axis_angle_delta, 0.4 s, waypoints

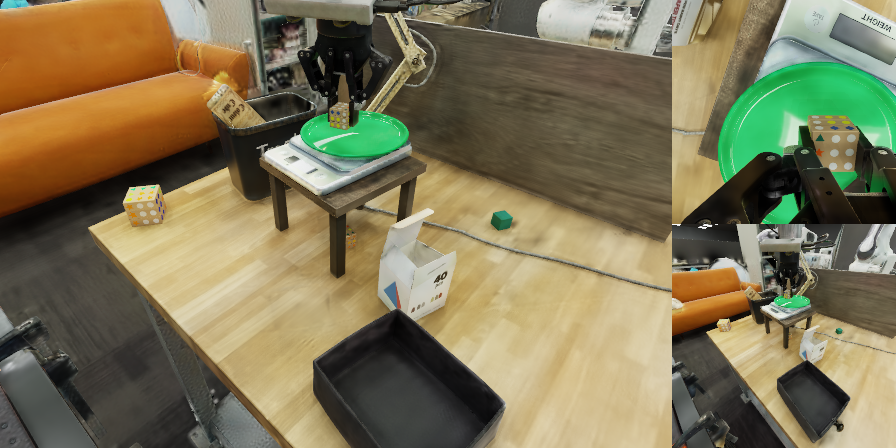R 651 -21 225, -2 1 -100, -23 97 1, 30. Camera 204 -387 457, 60 52 -61, 64 -76 -1

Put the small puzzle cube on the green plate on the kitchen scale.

position: 0.6 -0.1 -1.6; rotation: -0.10 -0.93 -0.36 0.8; gripper: 0.0
